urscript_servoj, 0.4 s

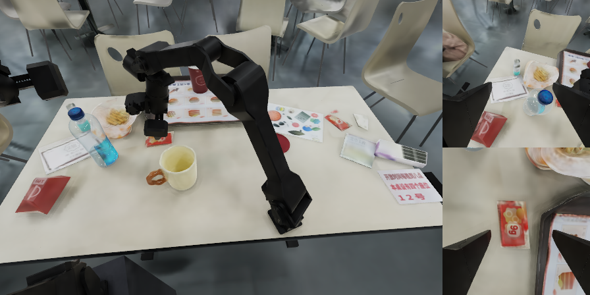R joints 27 124 101 -56 -7 -47, 398 -3 53, 10 19 -98, 96 -27 5, 85. L joints 0 71 74 -43 0 -1, 359 229 271, 76 0 -65, 1 -100 1, 86. Camera -126 -2 547, 58 -24 -78, -38 -92 0
servoj([0.4743, 2.1618, 1.7545, -0.9838, -0.1240, -0.8168]) # right
rq_move(2) # right
servoj([-0.0009, 1.2433, 1.2854, -0.7495, -0.0014, -0.0162]) # left
rq_move(0) # left

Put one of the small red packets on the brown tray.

servoj([0.5075, 2.1967, 1.8147, -1.0794, -0.1356, -0.8856]) # right
rq_move(0) # right
